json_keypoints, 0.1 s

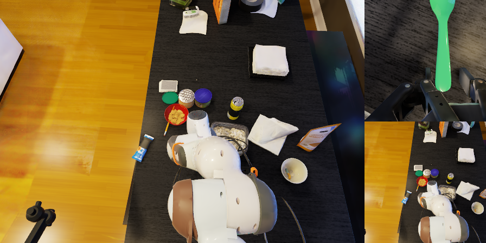R 506 143 18, -28 -18 -94, -59 80 3, 42. Camera 170 128 1137, 43 13 -89, 29 -96 0
{"arm": {"points": [539.9, 164.1, 131.2, 524.6, 118.2, 17.2, 488.0, 167.7, 18.8]}}

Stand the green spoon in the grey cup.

{"arm": {"points": [540.6, 164.8, 126.9, 529.0, 117.8, 12.8, 491.7, 167.4, 13.0]}}
